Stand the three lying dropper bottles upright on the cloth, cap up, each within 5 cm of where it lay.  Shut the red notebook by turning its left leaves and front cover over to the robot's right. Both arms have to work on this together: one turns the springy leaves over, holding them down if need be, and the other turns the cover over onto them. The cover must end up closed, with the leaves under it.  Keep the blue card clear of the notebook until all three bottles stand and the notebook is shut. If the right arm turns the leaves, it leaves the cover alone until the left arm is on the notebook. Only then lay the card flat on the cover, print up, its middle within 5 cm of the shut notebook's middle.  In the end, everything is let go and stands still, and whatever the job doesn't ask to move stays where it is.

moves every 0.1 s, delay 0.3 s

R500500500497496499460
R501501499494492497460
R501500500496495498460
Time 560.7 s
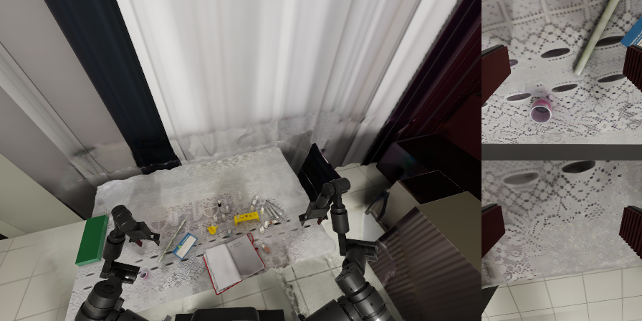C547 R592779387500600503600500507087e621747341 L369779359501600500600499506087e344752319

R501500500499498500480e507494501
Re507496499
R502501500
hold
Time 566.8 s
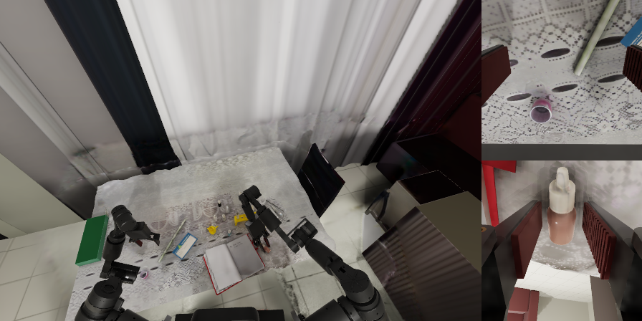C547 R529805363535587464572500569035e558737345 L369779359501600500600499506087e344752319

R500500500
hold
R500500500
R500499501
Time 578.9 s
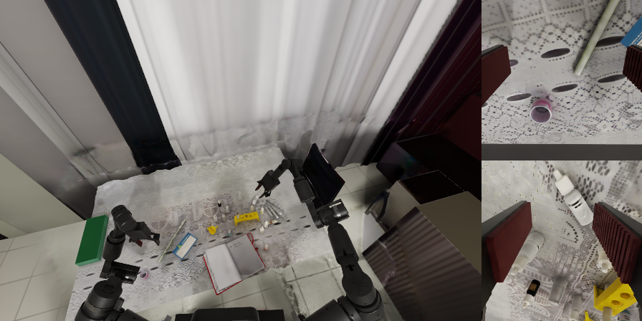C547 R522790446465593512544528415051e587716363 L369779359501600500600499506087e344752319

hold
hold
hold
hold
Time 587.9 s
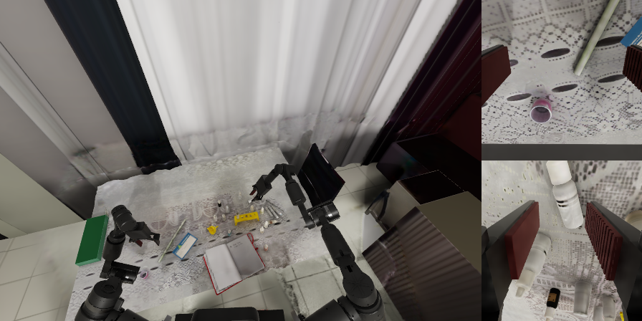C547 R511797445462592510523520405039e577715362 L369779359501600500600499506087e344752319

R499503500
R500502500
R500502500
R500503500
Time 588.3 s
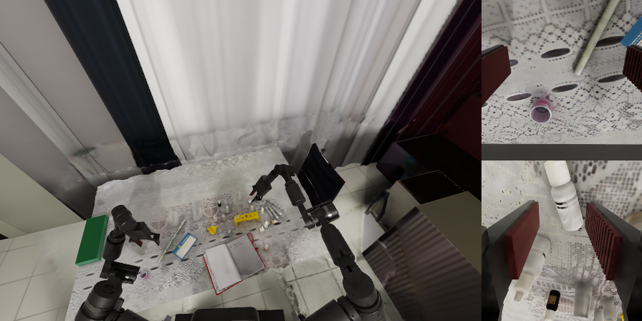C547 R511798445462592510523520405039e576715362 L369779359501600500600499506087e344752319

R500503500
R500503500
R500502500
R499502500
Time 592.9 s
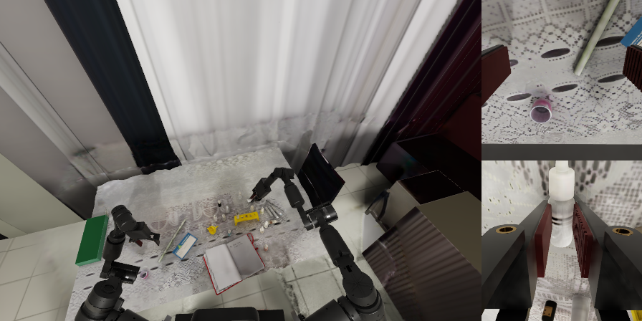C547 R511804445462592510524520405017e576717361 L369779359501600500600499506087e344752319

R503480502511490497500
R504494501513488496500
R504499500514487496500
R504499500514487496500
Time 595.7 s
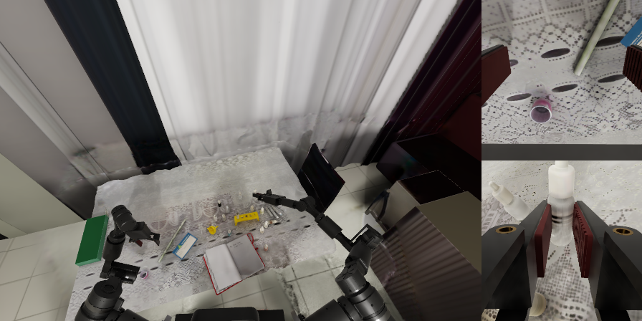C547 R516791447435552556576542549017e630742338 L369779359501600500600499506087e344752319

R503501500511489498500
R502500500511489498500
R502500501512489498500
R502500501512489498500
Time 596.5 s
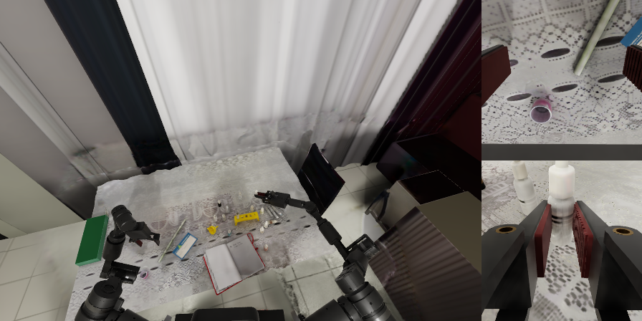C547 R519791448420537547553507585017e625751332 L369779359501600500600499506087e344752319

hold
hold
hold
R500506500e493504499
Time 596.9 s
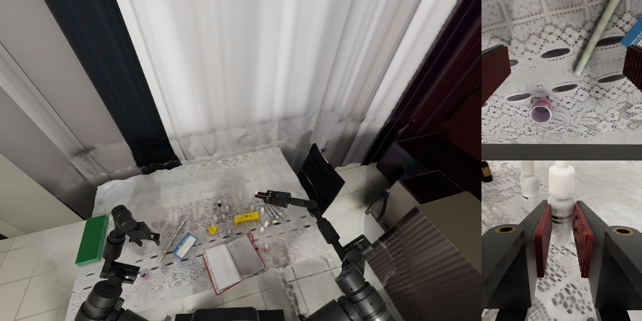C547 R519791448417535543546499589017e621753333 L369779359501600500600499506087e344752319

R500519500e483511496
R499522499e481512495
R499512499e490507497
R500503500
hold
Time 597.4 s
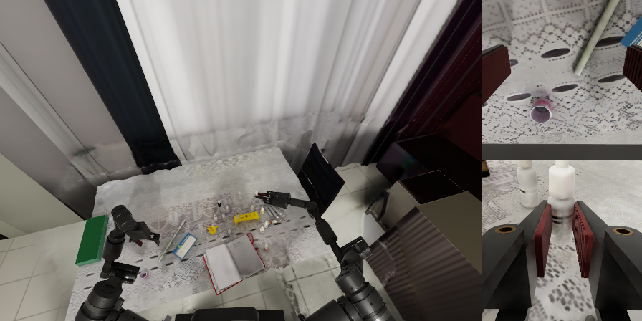C547 R519795448417534544546499589017e618755332 L369779359501600500600499506087e344752319

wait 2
R500501500
R500502500
R500502500
R500502500
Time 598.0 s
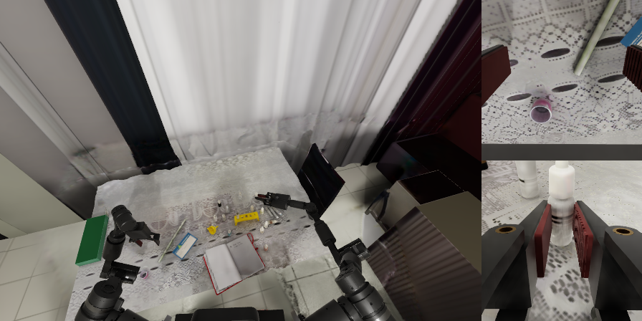C547 R519798448417535544546500589017e616756331 L369779359501600500600499506087e344752319

R500503500
R500503500
R500502500
R500502500
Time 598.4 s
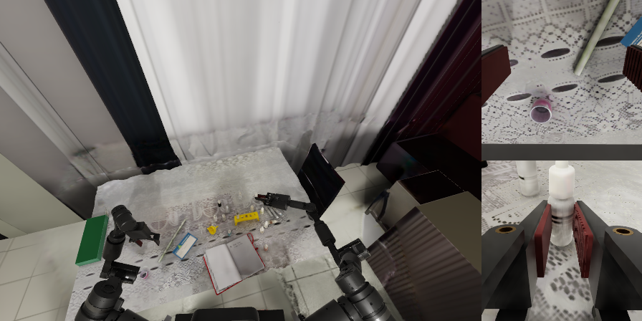C547 R519799448417535544546500589017e615756331 L369779359501600500600499506087e344752319

hold
R500502500
R500502500
R500503500
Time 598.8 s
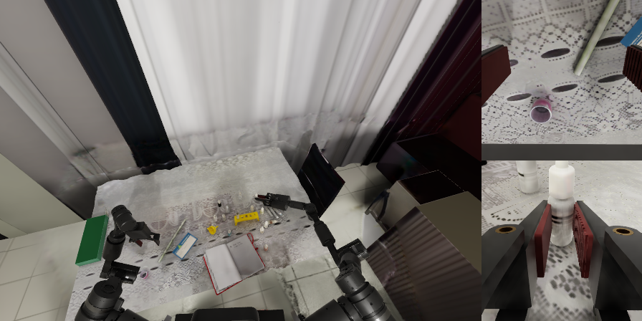C547 R519800448417535544546500589017e615757331 L369779359501600500600499506087e344752319

R500503500
R500500500
R500500500
hold
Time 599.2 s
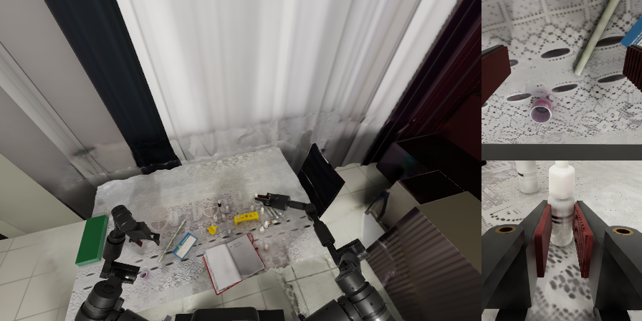C547 R519800448417534544546500589017e614757331 L369779359501600500600499506087e344752319

hold
R500500500500500500514
R500500500500500500512
R500500500500500500508
hold
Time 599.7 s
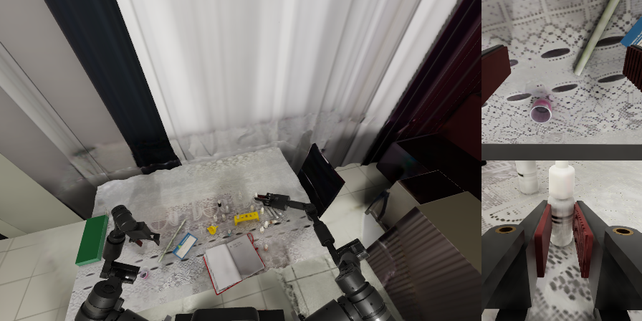C547 R519800448417534544546500589019e614757331 L369779359501600500600499506087e344752319

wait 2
R505486497
R510471494
R513466493
R514465494
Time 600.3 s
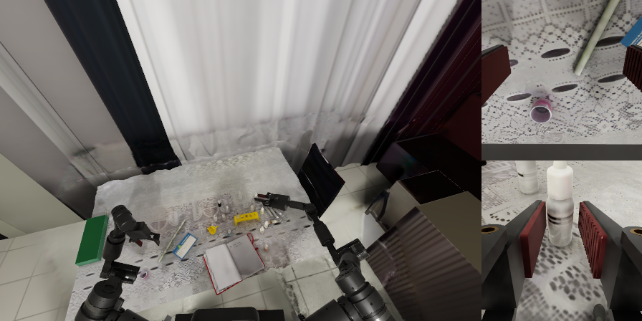C547 R519799447417534543546500589028e615756331 L369779359501600500600499506087e344752319

R509481496
R503495499
hold
hold
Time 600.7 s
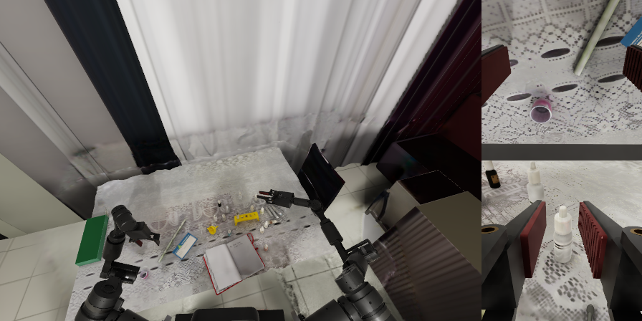C547 R523786445416534543546500589028e624754330 L369779359501600500600499506087e344752319

hold
R500501499498495494511
R500502499497490488511
R501498502499493492508
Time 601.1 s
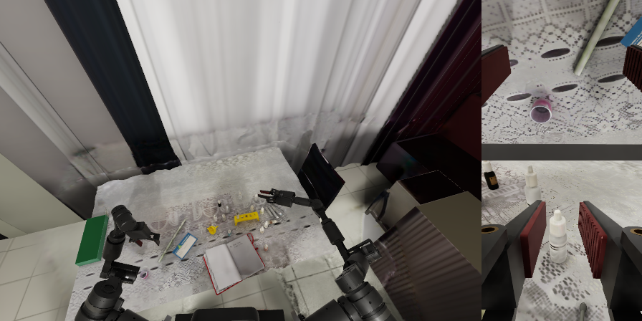C547 R524785445417534544546499589028e626753330 L369779359501600500600499506087e344752319

R501494504
hold
hold
hold
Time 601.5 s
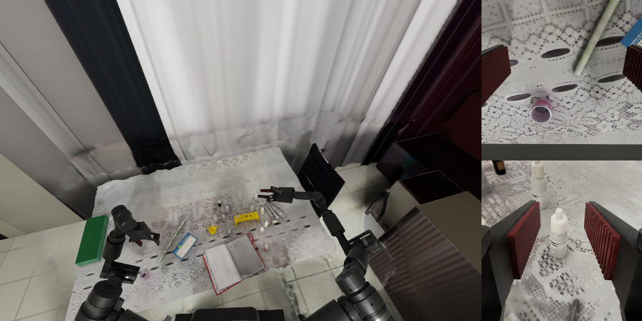C547 R524785445417543536538497592037e626746337 L369779359501600500600499506087e344752319

R505497490499497498500e508495500
R519491463498489491500e529481498
R537490431496481482500e548464496
R551496411494478475500e554451494
R556505411493479473500e547450494
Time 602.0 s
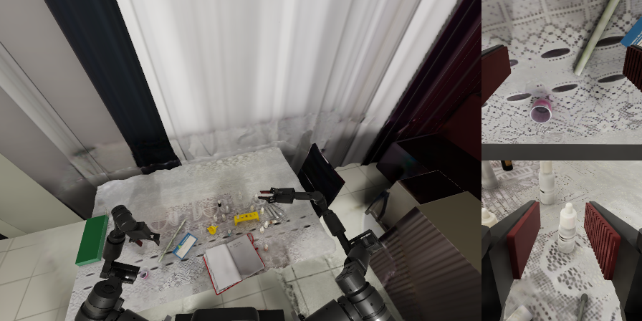C547 R525785440417547531533497594037e629744337 L369779359501600500600499506087e344752319

R544507436495485479500e530463496
R521504474498494490500e512483498
R506501496
hold
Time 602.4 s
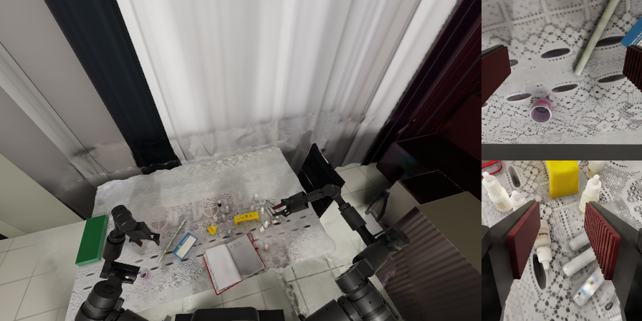C547 R545784408432573504505499600037e647728336 L369779359501600500600499506087e344752319

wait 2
R491509500e495507501
R473525499e484519503
R468527498e482521504
R480513498e490512502
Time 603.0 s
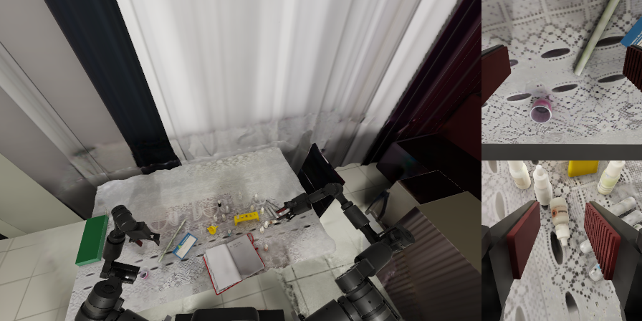C547 R549785404436577501502500600037e649725336 L369779359501600500600499506087e344752319

R494502499
hold
hold
hold
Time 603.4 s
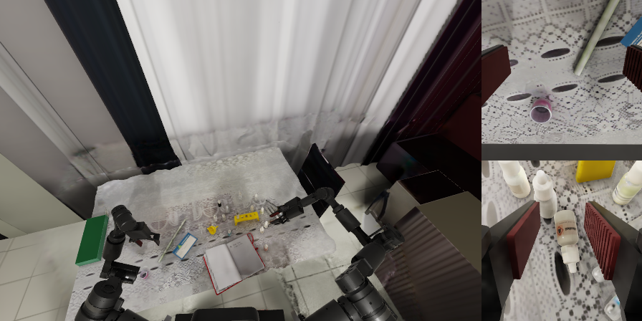C547 R540793403436577501501500600037e644731337 L369779359501600500600499506087e344752319

R500508502e498505498
R500522504e492514496
R499525503e491516496
R498514500e495509497
R499504500
hold
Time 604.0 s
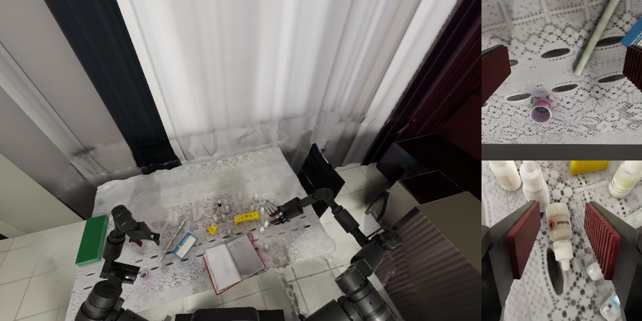C547 R540798405436577502502500600038e642733337 L369779359501600500600499506087e344752319

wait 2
R500501500
R500502499
R500503499
R499502499
R499502499
R500503499
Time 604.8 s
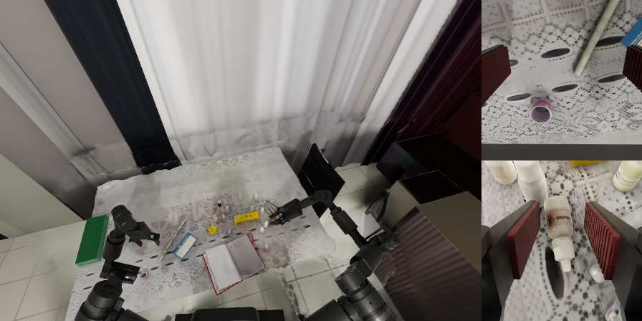C547 R540800405436577501502500600038e641735336 L369779359501600500600499506087e344752319

R500503499
R500503499
hold
R500502500
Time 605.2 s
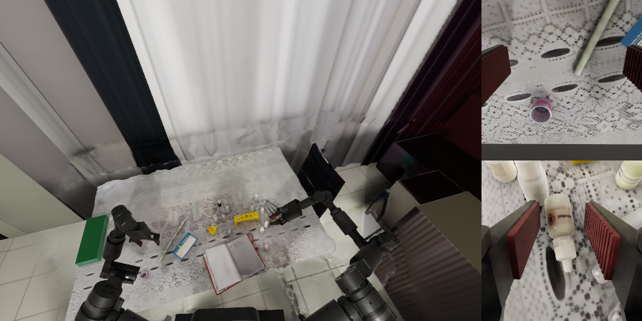C547 R540801404436577501502500600038e641736336 L369779359501600500600499506087e344752319

R500503500
R500503500
R500502500
R500502500
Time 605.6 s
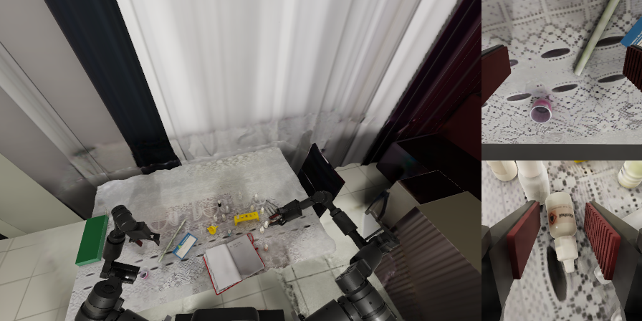C547 R540802404436577501502500600038e641736335 L369779359501600500600499506087e344752319

R500503500
R500503500
R500503500
R500502500
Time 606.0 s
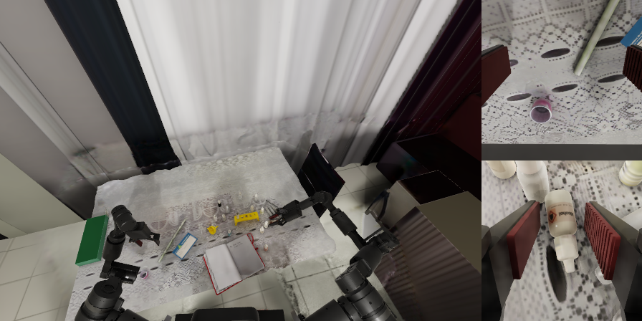C547 R540803404436577501502500600038e641736335 L369779359501600500600499506087e344752319

R500502500
R500503500
R500503500
R500502500
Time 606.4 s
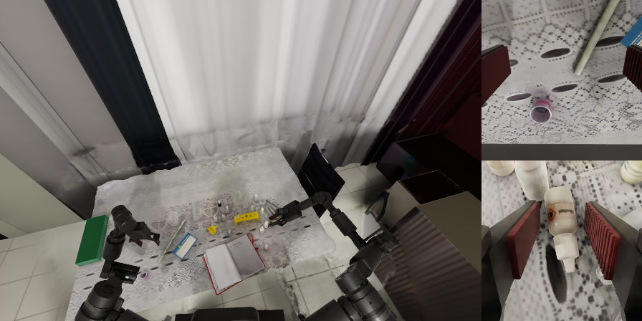C547 R540804404436577501502500600038e640737335 L369779359501600500600499506087e344752319

R500500500
hold
R501500500
R501499499
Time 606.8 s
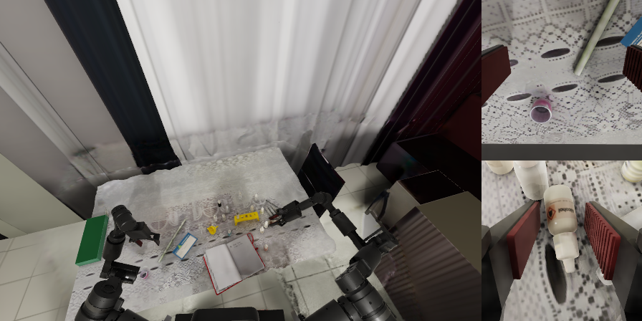C547 R539805404436577501502500600038e640737335 L369779359501600500600499506087e344752319

hold
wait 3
R500500500500500500474
R500500500500500500474
R500500500500500500483
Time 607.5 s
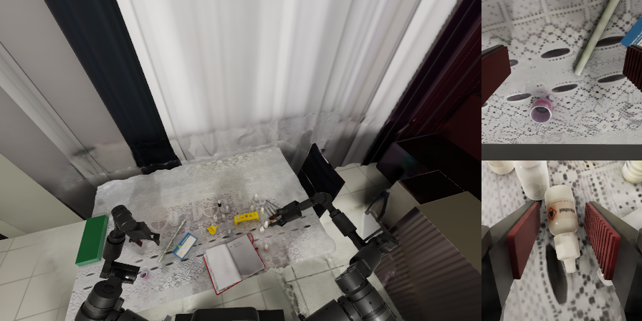C547 R539805404436577501502500600038e640737335 L369779359501600500600499506087e344752319

R500500500500500500490
R500500500500500500491
R500500500500500500491
R505479499501499499490
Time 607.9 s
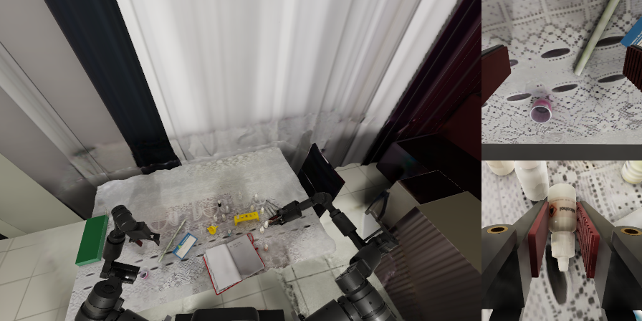C547 R539804404436576501502500600022e641737335 L369779359501600500600499506087e344752319

R510458499502498498490
R509466502506494493490
R505484502509490488490
R502492501510489487490
R501494500510489487490
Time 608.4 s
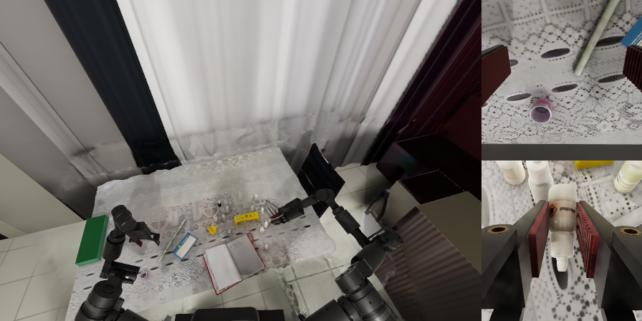C547 R542796404438578502499497600022e643732337 L369779359501600500600499506087e344752319

R501496501510490487490
R500497502510489488490
R500497501510489488490
R500498501510489487490
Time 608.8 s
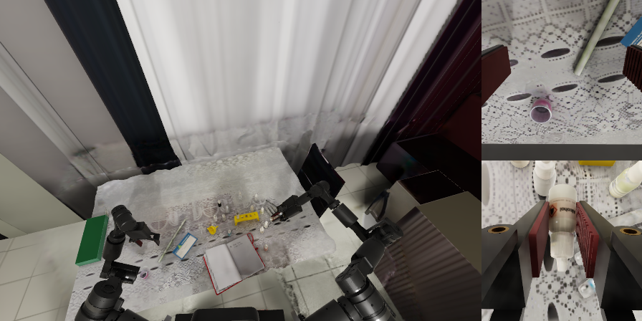C547 R543792404453588505483485597021e641725342 L369779359501600500600499506087e344752319

R500498501510489487490
R499498501510490488490
R499498500510489488490
R499499500510489487490
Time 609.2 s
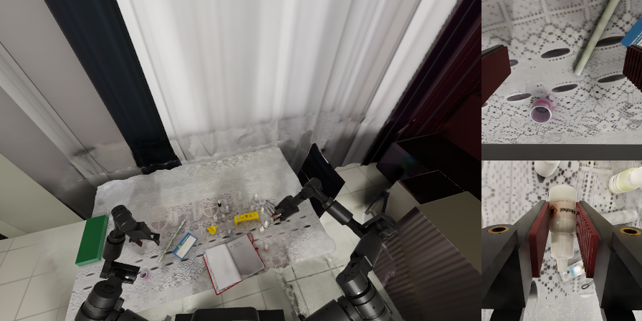C547 R544792404468594513465475590021e637721347 L369779359501600500600499506087e344752319

R499499501510489487490
R499499501510489487490
R499498500510489488490
R498499500510489488490
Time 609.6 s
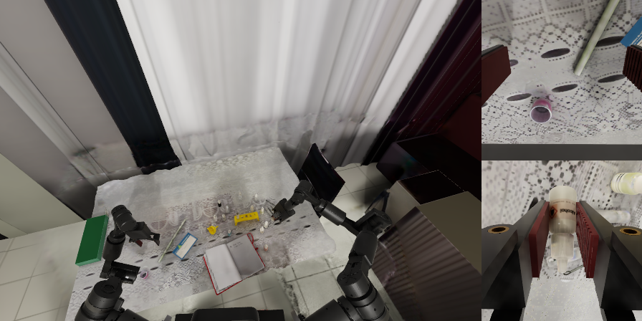C547 R545792405483596524446470579021e632720351 L369779359501600500600499506087e344752319

R499499500510489487490
R499499500510489487490e486495508
R498499500509490488490e486494508
R499498501509489488490
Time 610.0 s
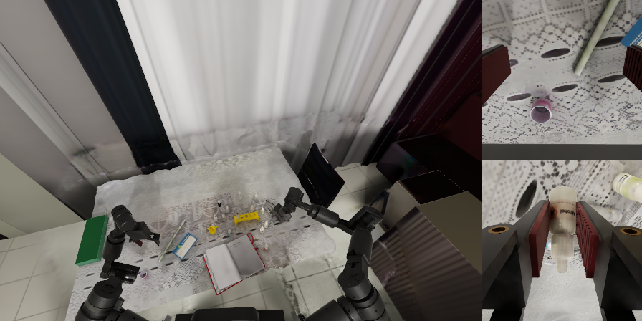C547 R545792405496593537429471565021e626719354 L369779359501600500600499506087e344752319

R499499501510489487490
R499499500510490487490
R497500499506493493490
R498500499e499495502
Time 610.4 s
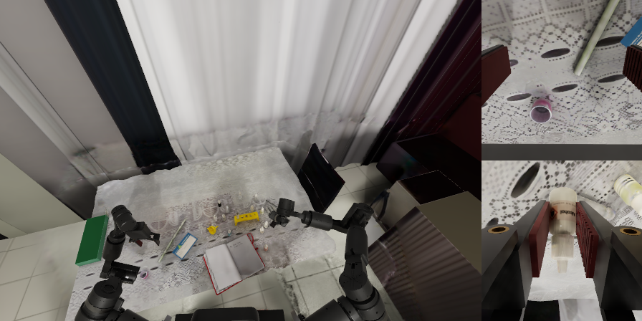C547 R545791406506586551416477548021e620718356 L369779359501600500600499506087e344752319

Re500494502
hold
hold
hold
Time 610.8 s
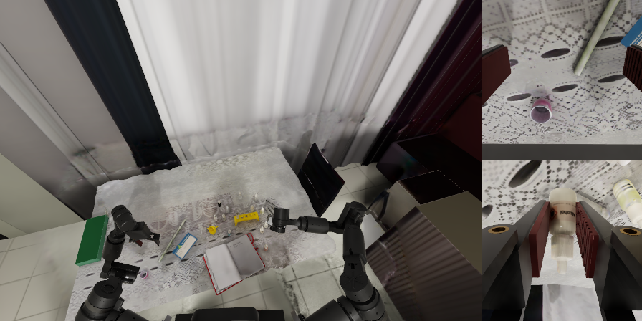C547 R545791405508581558410481539021e617719357 L369779359501600500600499506087e344752319

hold
R501503499501499498490e497502500
R504511496504496493490e492506500
R506517493507492488490e487511500
R503518491510489485490e483514499
R498514489511488486490e481515499
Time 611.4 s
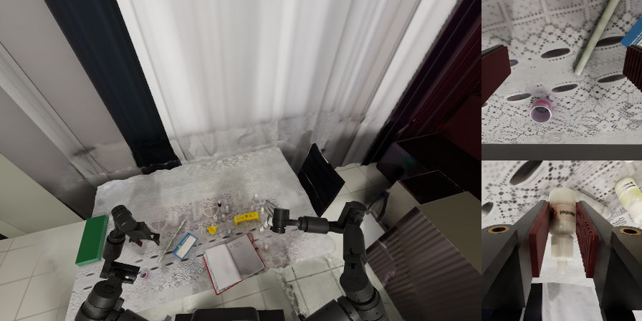C547 R545792405510580559409483538021e616719357 L369779359501600500600499506087e344752319

R494509489510488488490e484512498
R494504492507491493490e490507499
R497501496502496498490e497503500
hold
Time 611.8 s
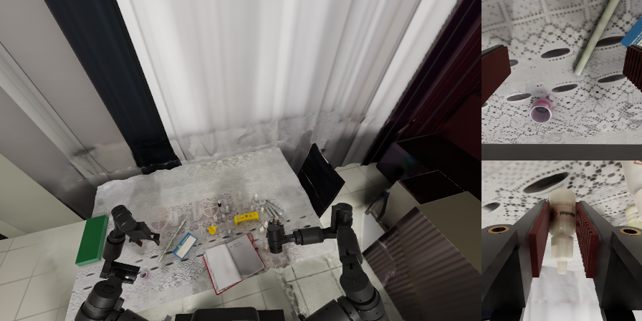C547 R547798402514568572403496523021e610724356 L369779359501600500600499506087e344752319

hold
hold
hold
R500501500
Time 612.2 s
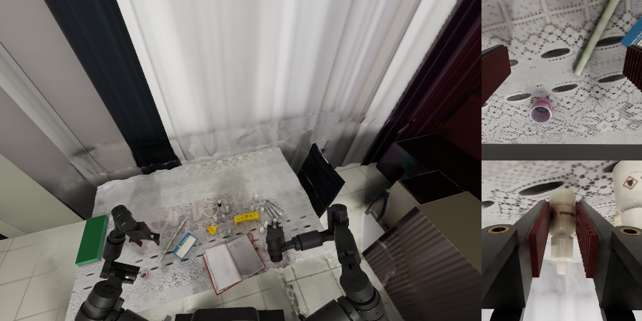C547 R545799400512564576401499517021e608725356 L369779359501600500600499506087e344752319

R500502500
R500503500
R500503500e495493504
R499502500e494491506
R499502501
R500502500
R500502500
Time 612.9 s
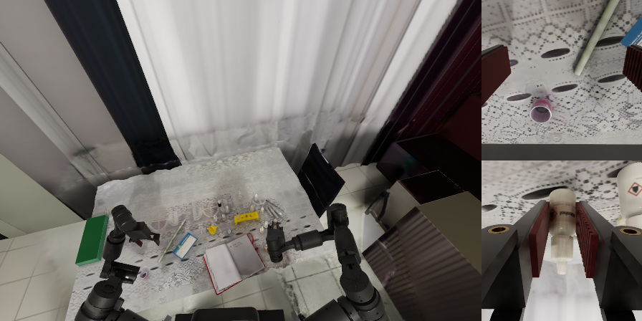C547 R546800400513564576401499517021e608725357 L369779359501600500600499506087e344752319

R499503500e494494504
R499503500e493492505
R499502500
R500502500
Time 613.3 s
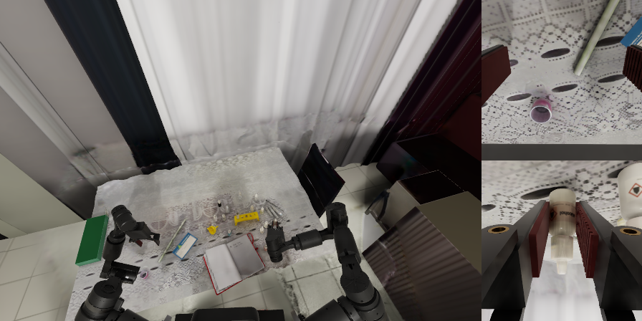C547 R546801400513564576401500517021e607723357 L369779359501600500600499506087e344752319

R500502500
R499503500
R500503500e494493504
R500503500e493492505
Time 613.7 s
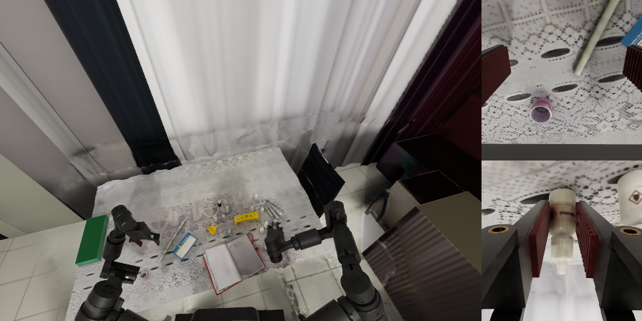C547 R546802400513564576401500517021e606721358 L369779359501600500600499506087e344752319

R500500500
R500500500
hold
hold
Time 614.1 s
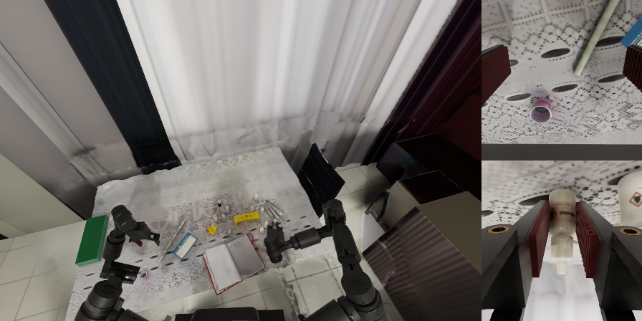C547 R546802401513564576401499517021e605719359 L369779359501600500600499506087e344752319

R500500500500500500515
R500500500500500500515
R500500500500500500512
hold
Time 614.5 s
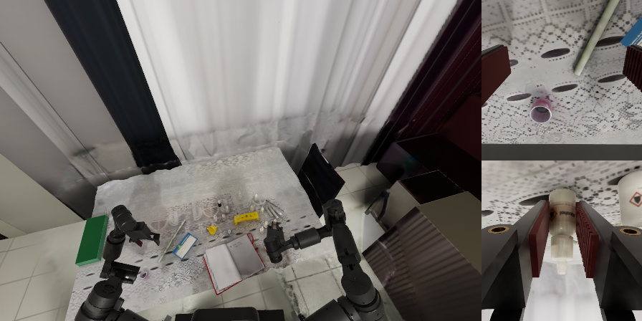C547 R546802401513564576401499517022e605719359 L369779359501600500600499506087e344752319

hold
hold
hold
R499478494
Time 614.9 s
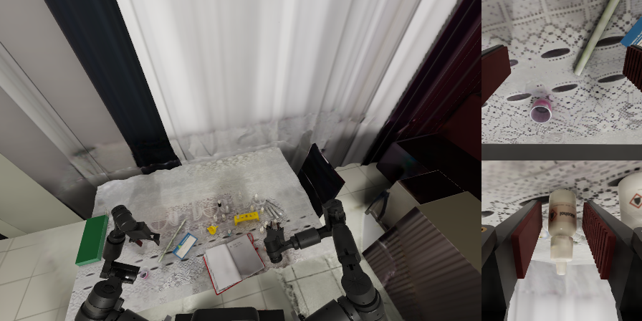C547 R546802401513564576401500517034e605719360 L369779359501600500600499506087e344752319

R497456487
R489453484497504504500
R484459484494508507500e483475510
R479469485492510509500e480478509
R477478487491511509500
R486489493495507505500
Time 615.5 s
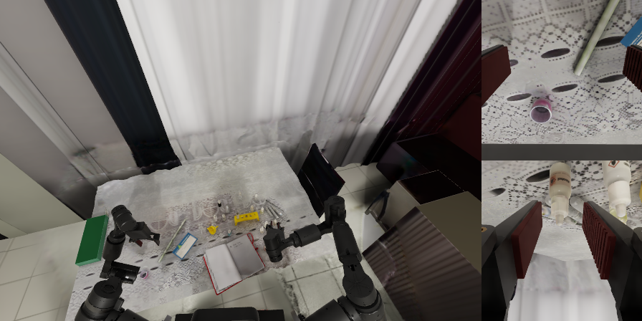C547 R544788394514567573402497521034e602714362 L369779359501600500600499506087e344752319

R495496498
hold
hold
hold
